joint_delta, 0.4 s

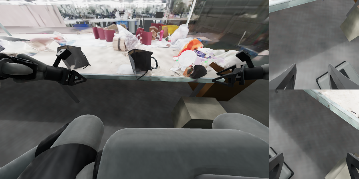R joints 28 63 74 -127 39 53 -80, 429 -393 261, 58 54 -61, 68 -74 0, 89. L joints 32 68 88 -137 70 81 -53, 393 337 271, 58 -44 -69, -48 -86 14, 45. Torso joints 568. Base. Camera 63 61 532, 70 1 -71, 1 -100 0

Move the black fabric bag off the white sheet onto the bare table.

R500500500500500500500499 L500500500500500500500499 B518496498
